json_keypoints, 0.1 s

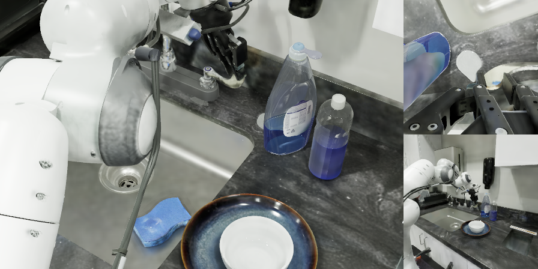R 782 86 109, 8 -38 -92, 46 83 -30, 28. Camera -74 -303 873, 62 34 -71, 48 -88 0
{"arm": {"points": [772.6, 131.4, 219.8, 771.0, 65.7, 116.6, 793.1, 105.8, 101.9]}}

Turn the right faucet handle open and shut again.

{"arm": {"points": [792.9, 116.5, 216.6, 815.7, 67.1, 109.2, 819.6, 85.8, 103.3]}}
